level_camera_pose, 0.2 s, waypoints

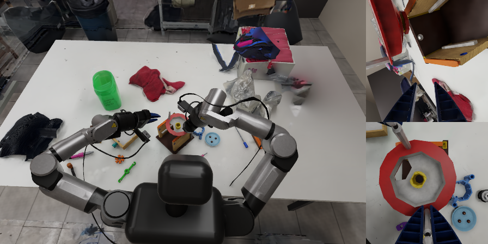R 22 846 527, -30 91 29, 71 1 71, 10. L -139 872 606, 70 52 48, -56 82 -7, 27. Camera 1051, 0 83 55, 100 0 0
R506711382470591529571501571010 L465718401570552548444582493027

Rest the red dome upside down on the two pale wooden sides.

R501711382474592528577502563000 L463717403572549549450586487027
